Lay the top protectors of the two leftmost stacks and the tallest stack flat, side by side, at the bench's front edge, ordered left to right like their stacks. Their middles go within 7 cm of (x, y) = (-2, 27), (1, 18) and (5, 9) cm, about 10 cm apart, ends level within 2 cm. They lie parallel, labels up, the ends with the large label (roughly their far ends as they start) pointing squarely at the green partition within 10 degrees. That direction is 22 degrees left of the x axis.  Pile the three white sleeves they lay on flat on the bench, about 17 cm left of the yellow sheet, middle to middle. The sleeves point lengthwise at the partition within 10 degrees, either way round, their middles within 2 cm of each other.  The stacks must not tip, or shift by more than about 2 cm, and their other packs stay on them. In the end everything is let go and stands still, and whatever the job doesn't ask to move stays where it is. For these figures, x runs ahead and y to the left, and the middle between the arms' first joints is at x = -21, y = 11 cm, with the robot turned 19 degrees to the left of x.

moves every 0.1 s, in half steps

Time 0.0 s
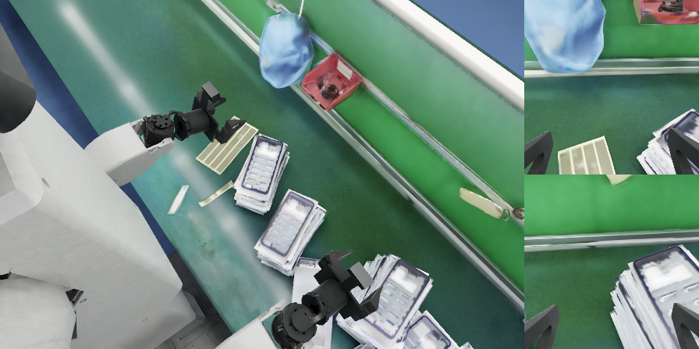C564 R557683284577537552555502417089e422671199 L483683388575537554558501419089e356670292

R503496500490486493500 L505500496501512506500
R504492501481474485500 L507500493502524511500
R510490497475466480500 L512496494506538519500
R510492492479474485500 L508494503506524512500
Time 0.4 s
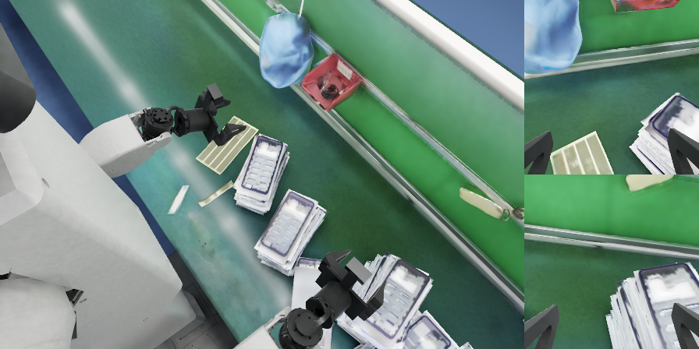C564 R557681285571536560567488427089e430670189 L485684386580543542544505410089e352670301

R508492496479472485500 L510492500507528515500
R506494499484478489500 L508496496503520510500
R507492497481474485500 L511494495505530513500e476490590
R506492499483476486500 L508496499503520510500
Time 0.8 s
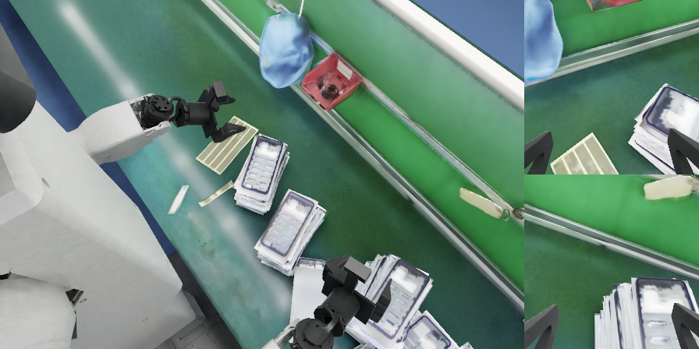C564 R558680284565537566576474441089e440667178 L486683385583548529528509405089e348669314

R507492497479472485500 L511494498505530513500e481486594
R507496497484478489500 L506498499503520510500
R508492496481474485500 L509500494504530515500e485480595
R506494499484478489500 L506500499505520511500
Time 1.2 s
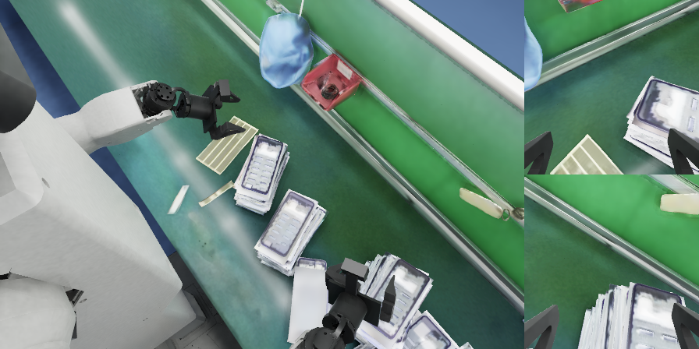C564 R558679283557540572582461457089e450663168 L488683383583553516511512401089e346667328

R507492497479474485500 L512496496505530513500e493476600
R508492499483478486500 L507496500505520511500
R508494499481472485500 L511498495504530515500e499472599
R507496497484478489500 L507498500505520511500
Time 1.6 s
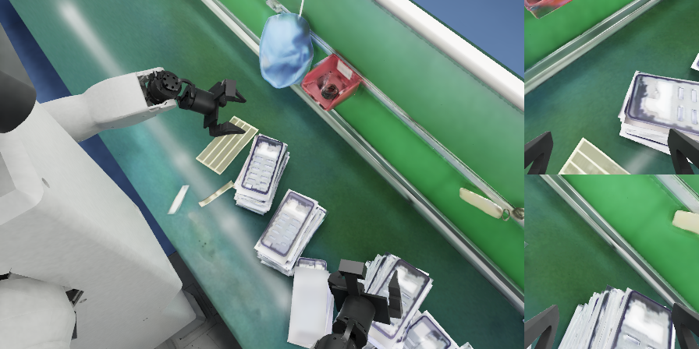C564 R559678283549544576583449476089e462657160 L490683382580560503494514401089e345663343

R507494497479474485500 L511498498505528513500e505468594
R508492499482478487500 L506498502503520510500
R508490499477470484500 L510498497504530515500
R512490496475466480500 L513496499507538517500
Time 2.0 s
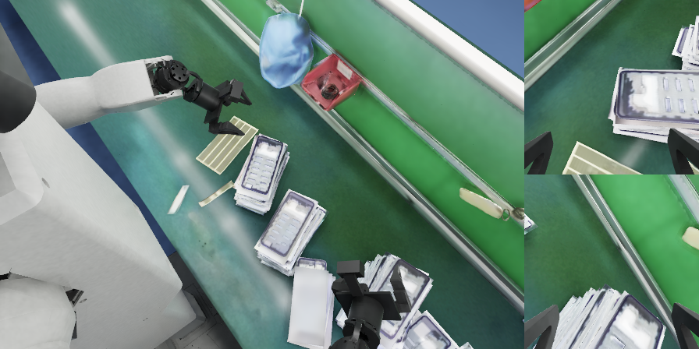C564 R560677283539550577580440498089e473650153 L491683379574566488474512404089e347658357

R511492495478470482500 L512494501506528512500
R516488491475468480500 L513486516509526511500
R511492495472464480500 L513496499507536517500
R510494497477472484500 L510500492505528513500
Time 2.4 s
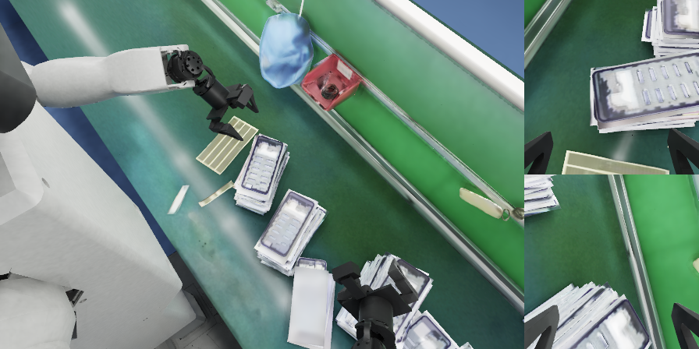C564 R560676282528558576569433526089e488640148 L493684376563573474452510413089e352651373

R521486495478470480500 L515486513509530511500e540460575
R513490495472462478500 L517492504507540517500
R515492489464454475500 L516498491506550523500e572458582
R527482490465454470500 L519490501508548520500e578464574
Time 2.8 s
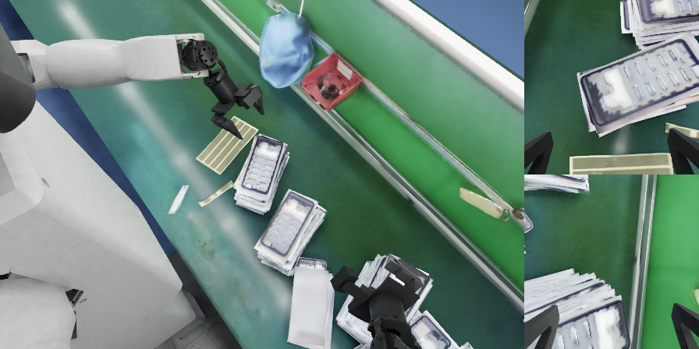C564 R560676281518568572551431552089e500630146 L494683375551578465437507423089e359647383

R522484496479474481500 L518488505509540516500e568470560
R520486497481474482500 L515490503507540517500e571474552
R505498496486482488500 L514490505507532515500e560480540
R509500491479474485500 L518490503508534513500e564484535
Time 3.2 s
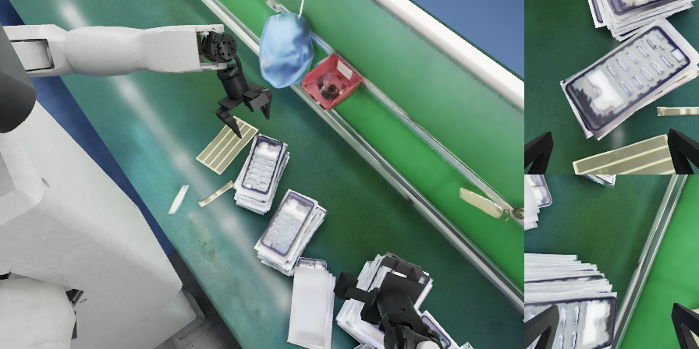C564 R562675280512575564530435570089e510623147 L496683374534584457420501440089e369643391

R517490497486484488500 L517490504506526509500
R521484498481474482500 L520490497513528506500
R521488495473464476500 L520494485519536508500
R520496489465456473500 L524496473524542507500
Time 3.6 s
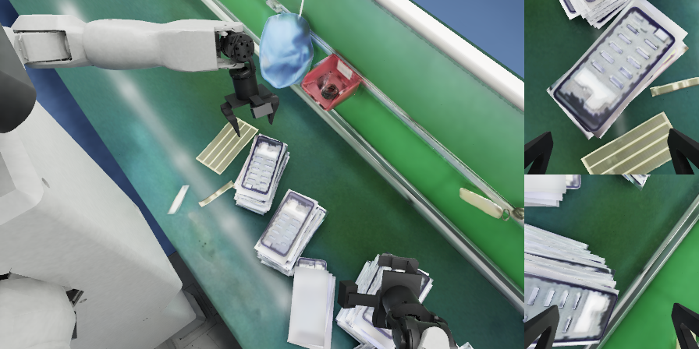C564 R563676279509584553504446584089e516621150 L497684372514591460407498463089e381640396

R528484495469456471500 L530488475528542502500
R529484496467454470500 L526488474529542501500
R526488498468456473500 L519492469528540502500e559470527
R522492501470458474500 L512494465529542503500e557464527
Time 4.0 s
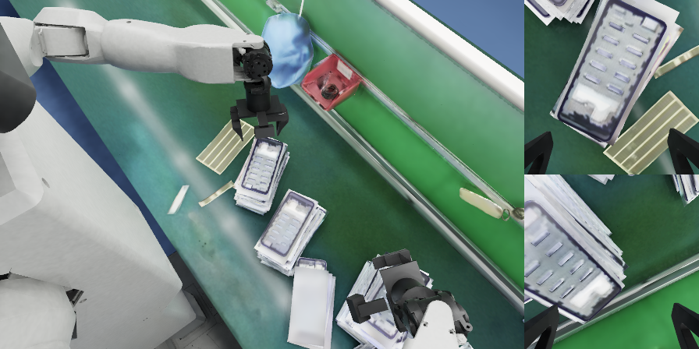C564 R567676277512593535466470589089e522621156 L499684367501597475401498489089e392638399

R520492502471458472500 L511494471532544503500e559464527
R520494499470456474500 L514492473535546502500
R520496499470456474500e533488526 L516492467532546503500
R520496499471458475500e534478521 L513498468523536502500e554472513
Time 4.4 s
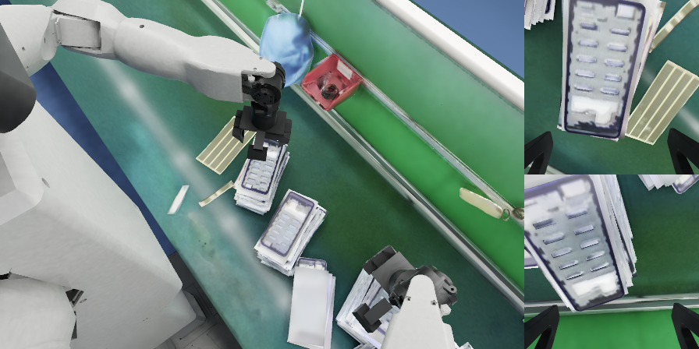C564 R568678276518596520437496577089e526623162 L500685362492600499402493518089e402633402

R522494496469458471500 L510502472517530500500e545466517
R529490496476468476500 L508512481511518498500
R531492495482474480500e549428510 L512518486508506496500
R533510491487482484500e539442508 L505530486e514488505
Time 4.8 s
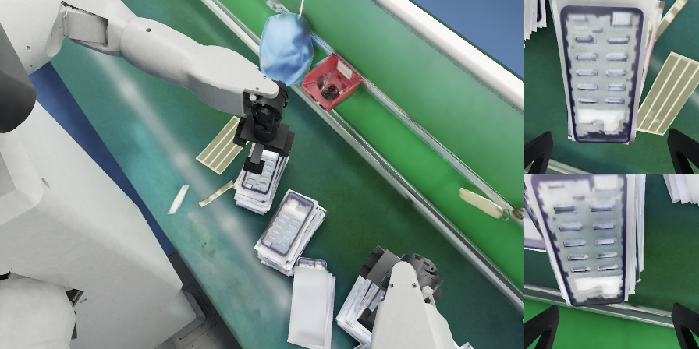C564 R569679276524596513426510567089e532618164 L501687360493599507404491527089e407630403

R537528489491488489500e528456505 L498536486e511484508
R535530488494494491500e521468505 L499522502
R531522490497498493500 L513506509
R525504496 L505510503
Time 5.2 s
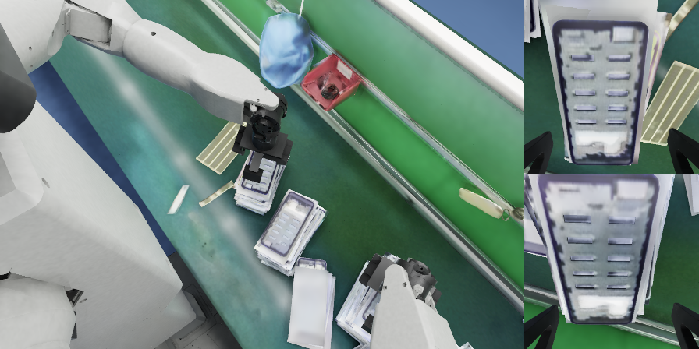C564 R572686275527596510422516561089e535613165 L500693357492599507404490528089e409628404

R520498499 L500512500e508480510
R507504497e508486503 L501508498e509478511
R506500499e509486501 L503496502
R510490500 L511490508
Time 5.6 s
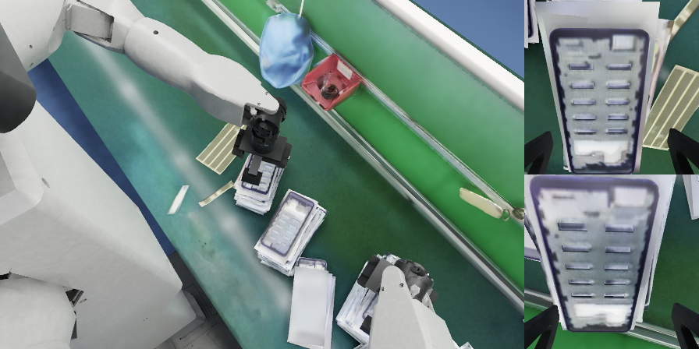C564 R572688274526596510422515561089e536612165 L500694356492599506405490528089e410626405

R518484503 L505498503
R511492498
R507496497
R507496497
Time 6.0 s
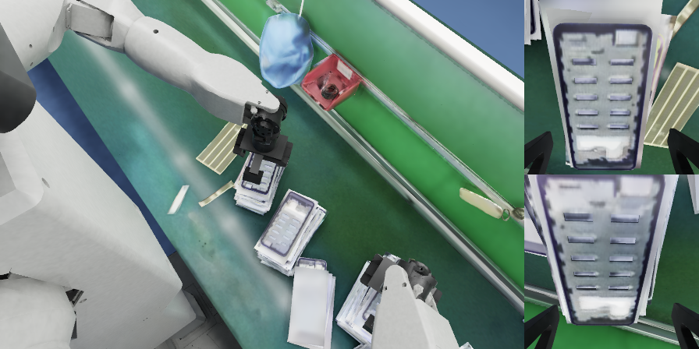C564 R573687275527596510422515561089e536611165 L500694357492599506404491528089e410626405

R506498499
hold
hold
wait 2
R510510497501504498494 L506514499500502500494
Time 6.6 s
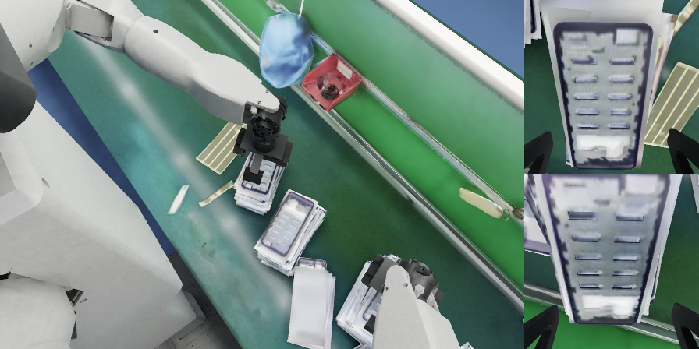C564 R574686274528595510423516562088e536611165 L500694357493600506404491528088e410626405

R521522495501506498494 L510530497500502500494
R516528494 L507532497
R506526499 L500530490e511498498
R495516504e508492506 L497518490e509494501
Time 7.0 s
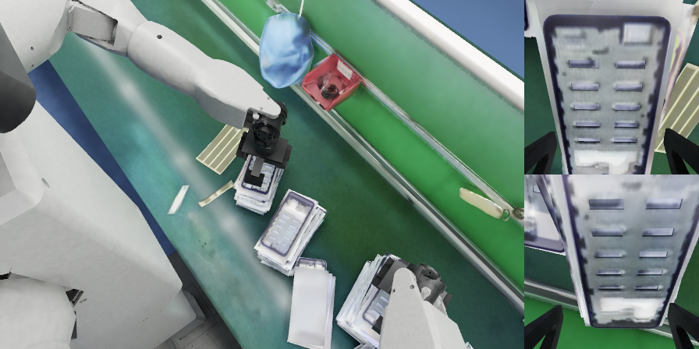C564 R578689273531595510425518564083e536612166 L500701358492599507405490528083e411627405

R492510504e509490504 L502502497
R498498503 L510490500
R510486507 L507494497
R505494503 L503498495
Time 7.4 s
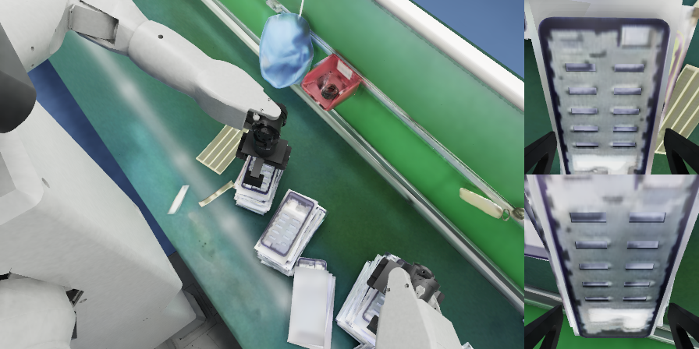C564 R577691274529595510425517564083e537611166 L501701358492599507405491528083e411626405

L502498497
hold
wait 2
R500512497 L501510498
R498522496 L502518497
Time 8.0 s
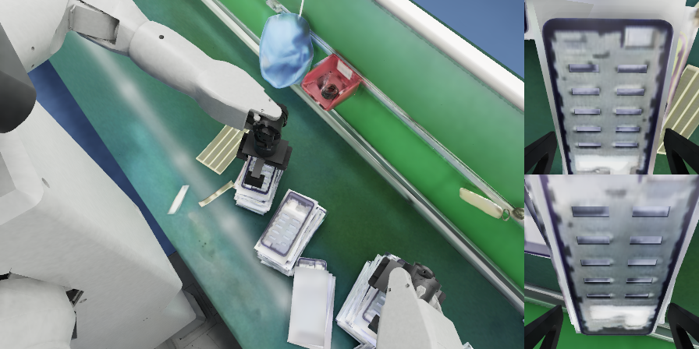C564 R577690274530595511425517564083e537611166 L501701358492599507405491528083e412626405

R500518497 L501516496
R494512498 L498508496
R494504501 L497506498
R496502502 L497504498
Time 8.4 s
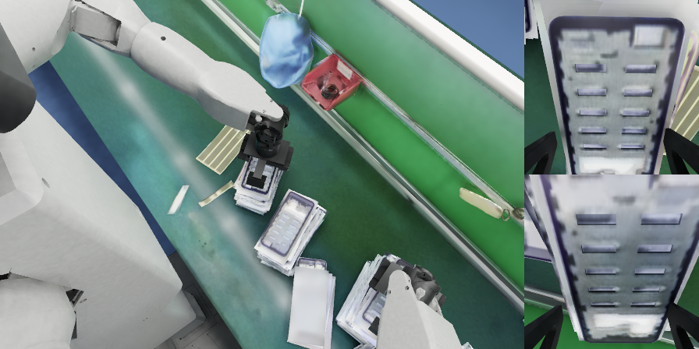C564 R578692273530595510425517564083e537611166 L502702357493600507404491528083e412627404

R496502502 L497504498
R496502502 L497506498
R496502502 L497504498
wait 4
R497490500 L499504502
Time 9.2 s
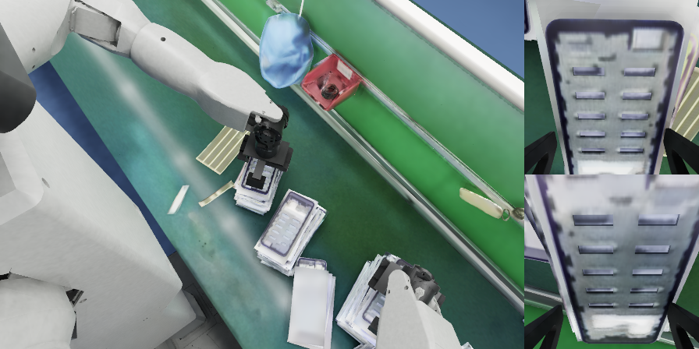C564 R578692274530595510425517564083e537611166 L502702357493600507404491528083e412627404

R496478502 L499506502
R496474502 L499504502
R497476500
R504484498e507482500
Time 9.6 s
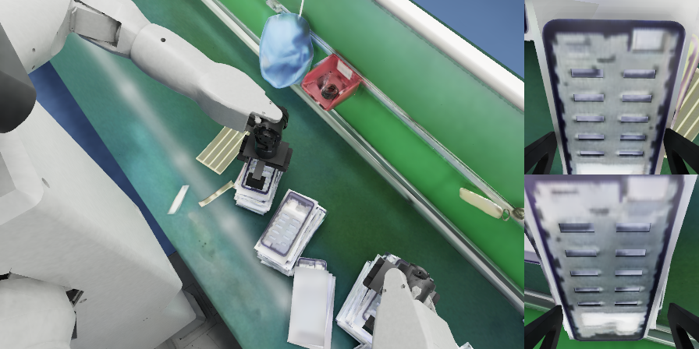C564 R574691274528595510424516564083e537611166 L501703357493599507404491528083e412627404

R507488500e507484500 Le504490505
R512486501 Le504490505
R510488500
R505494496
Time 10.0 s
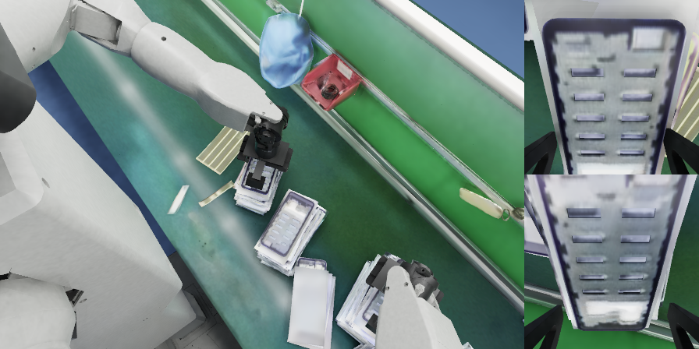C564 R576689275529595510425516564083e538609166 L502703357493599507405491529083e413626405

R505496496
R503498500
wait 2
R504510498
R505522496
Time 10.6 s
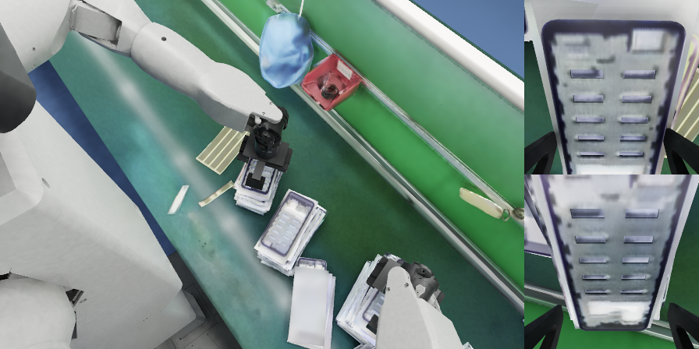C564 R576689274529595510425517564083e538609166 L501703357493599507405491528083e413626405

R506518499
R500510500
R496504502
R496502502
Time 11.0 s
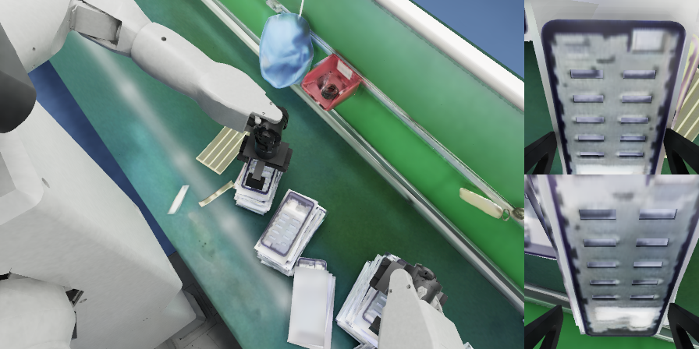C564 R578690273530595510425517564083e538609166 L501703357493599507405491528083e413626405

R496502502
R498502503
R498502503
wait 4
R499510502
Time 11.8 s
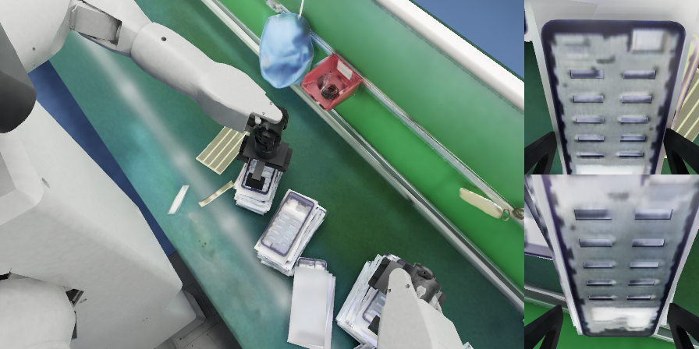C564 R578691274530595510425517564083e538609166 L501703357493599507405491528083e413626405

R498520503
R496516502
R498508499
hold
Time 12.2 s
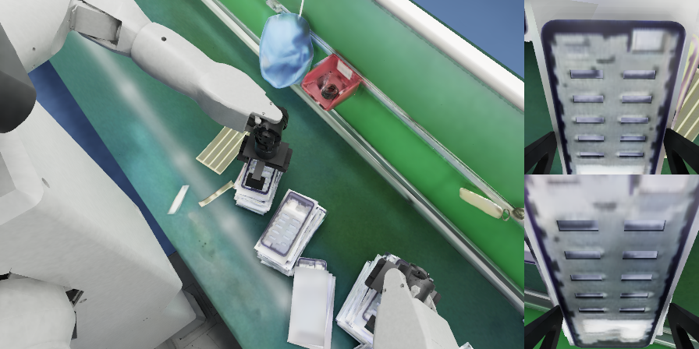C564 R576694274530595510425517564083e538610167 L501703357493599507405491528083e413626405

R503498500
R504498501
R504498501
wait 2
R501500498498500499495 L500500500500502500495
R501500498498500499495 L500500500500502500495
R500500500500500500491 L500500500500500500491
R500500500500500500491 L498502499500500500491
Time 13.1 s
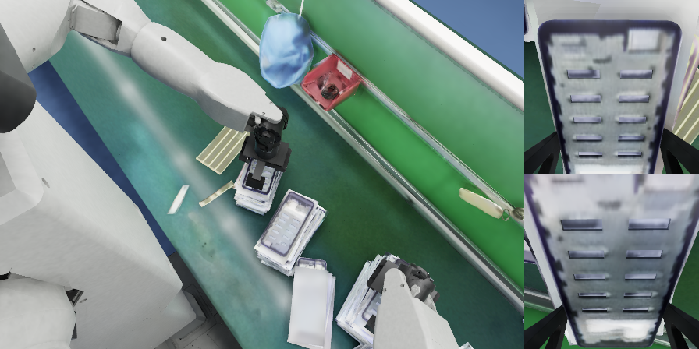C564 R577694274530595510425517564076e538611167 L501703357493600507405491529076e413626405

R500500500500500500491 L500500500500500500491
R500500500500500500495 L500500500500502500495
R500500500500500500495 L500500500500500500495
R496488499500500500495 L500488500500500500495
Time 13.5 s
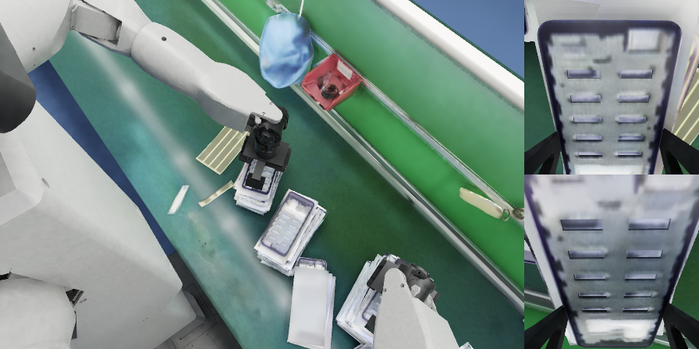C564 R577694274530595510425517564075e538610167 L501703357493600507405491529075e413626405

R492476497500500500505 L501476498500500500505
R488464496 L504462498
R487458491 L507452497
R498466496 L508464503
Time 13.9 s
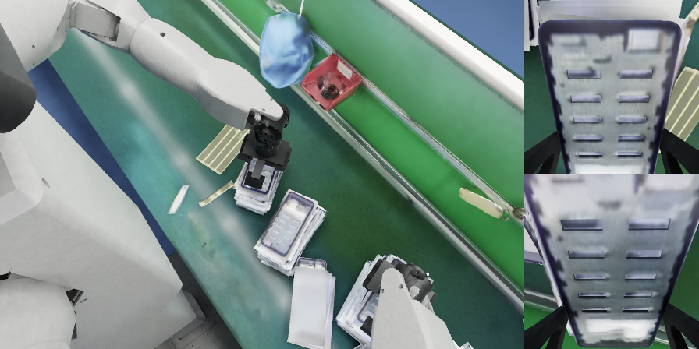C564 R573689273529595510425516564075e538608166 L502698356492599506405491530075e413625406

R504484498e505482496 L507482505e504482508
R502498497e504488501 L500496503e503488507
R504494501 L502496504
R507490505 L503494502
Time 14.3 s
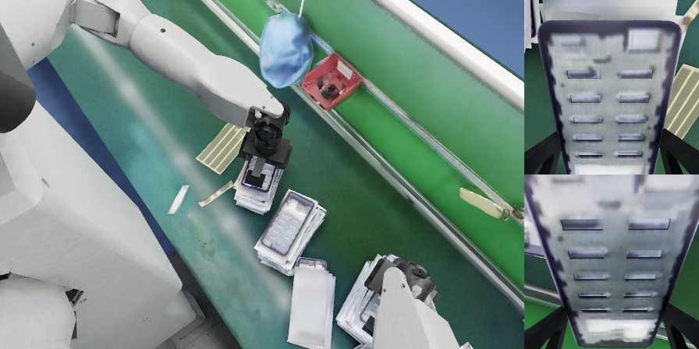C564 R574687274529595510424517563075e538607165 L501697356492599507405490529075e414623406

L505494503
L503496502
hold
hold
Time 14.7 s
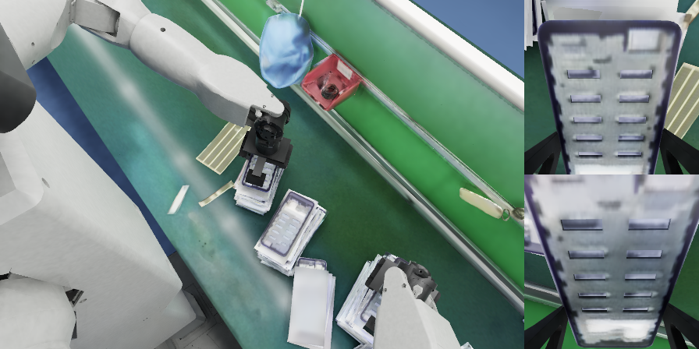C564 R574687274530595510425517563075e538606165 L502696356492599507405490529075e414623406

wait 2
R473498500500502503500 L483498486498506499500
R444496503499504504500 L466498471497514500500
R398492506499506509500 L435498450494524501500
R365490508498508513500 L417500434494532501500
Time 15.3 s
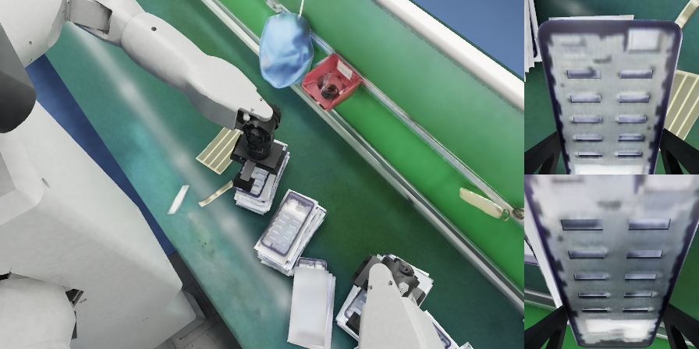C564 R562684274527596508428515568075e538607165 L495694350494600505409493540075e410622408

R347494510497508518500 L400500423493536500500
R347496510497508518500 L398500419492536501500
R349506514499506516500 L400498420492536501500
R347514513499506516500 L403496422493536500500e451526490
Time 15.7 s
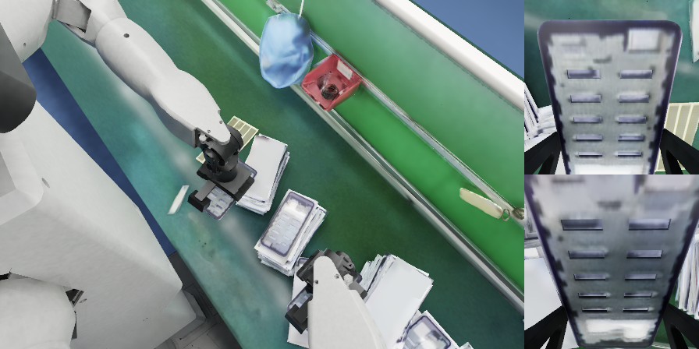C564 R537684275519598505431509572075e537610166 L479694336495600502419495559075e403622408

R344530510499506516500 L403498419491536499500e445534484
R345538511499508516500 L392506414492536501500
R347546513497508518500 L402530424492530504500
R350546512497506518500 L425548440495522504500
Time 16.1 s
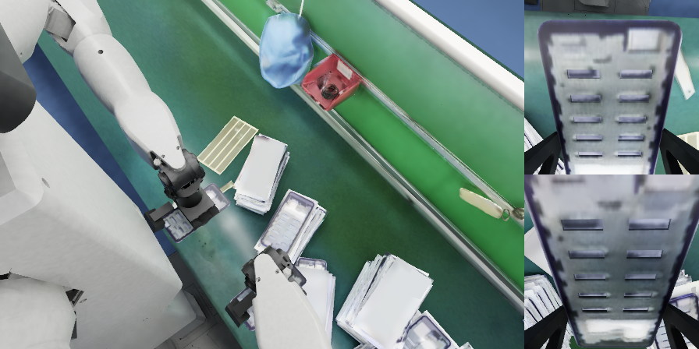C564 R505692276507600502437503577075e535624173 L458696320496600498437499578075e394628405

R363562511500506514500 L460582467497510500500e451562458
R374576509498504513500e455588532 L479606481e446572448
R421606505499502509500 L486630488500500500500e445576442
R461626504 L481646489502500501500e451574441
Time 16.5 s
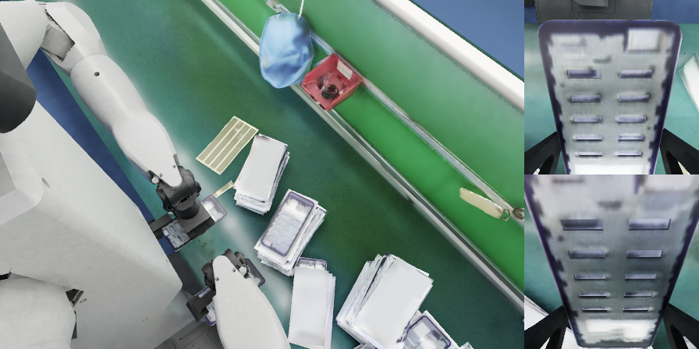C564 R485705279501600502438499579075e528637179 L457708318497600498439500579075e388635401

R496618502507500490500 L480628486503500500500e457564446
R514596508513500478500 L482604487e466552451
R505562511514500483500 L485566487502502501500
R500544510511500488500 L490540490
